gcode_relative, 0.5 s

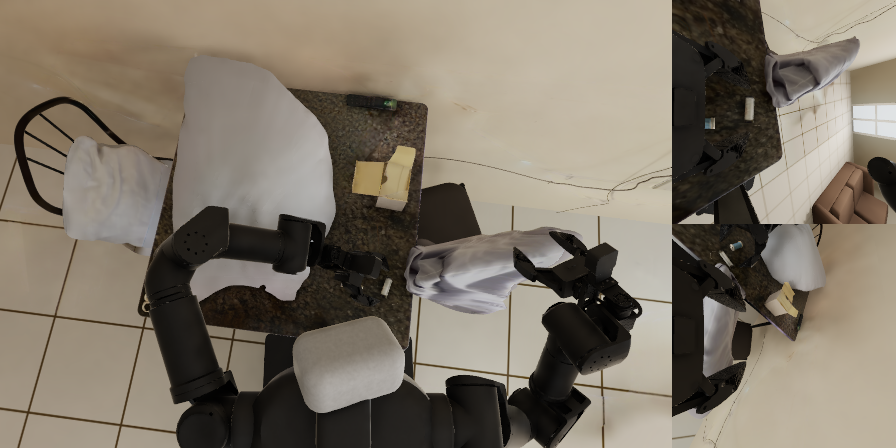R 375 -438 241, 74 33 -59, 39 -92 -3, 92. L 288 -118 32, -22 -67 -71, -95 31 1, 82. Camera 131 11 1278, 26 0 -97, 1 -100 0

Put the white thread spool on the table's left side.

T2 G91 G1 X-0.6 Y-4.0 Z-15.5 A-0.3 B-0.2 C-0.2 S41.7
